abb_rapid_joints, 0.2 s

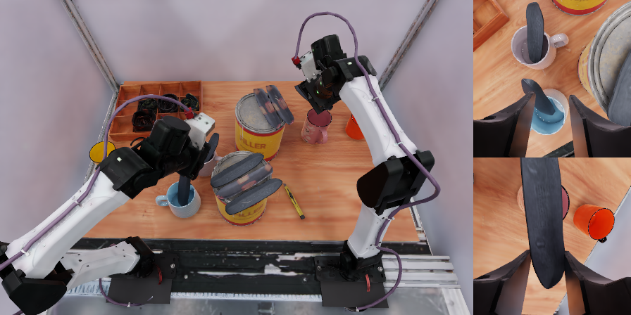R joints 16 109 117 -67 13 -22, 432 -235 236, 54 -8 -84, 45 -81 37, 36. L joints -41 62 67 -47 -10 0, 237 138 236, 65 -34 -68, -55 -83 -11, 40. Camera -118 12 854, 51 2 -86, 2 -100 -2
T_ROB_R: MoveAbsJ [16.3,108.9,117.4,-66.6,13.3,-21.9], vmax, fine, tool0;
T_ROB_R: g_MoveTo 36.4;
T_ROB_L: MoveAbsJ [-40.8,62.4,66.6,-47.2,-9.9,-0.1], vmax, fine, tool0;
T_ROB_L: g_MoveTo 40.4;

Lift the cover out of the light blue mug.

T_ROB_R: MoveAbsJ [20.9,107.7,119.1,-65.5,13.4,-14.4], vmax, fine, tool0;
T_ROB_R: g_MoveTo 0.0;
T_ROB_L: MoveAbsJ [-38.9,59.0,61.3,-42.0,-10.6,-2.1], vmax, fine, tool0;
T_ROB_L: g_MoveTo 39.1;
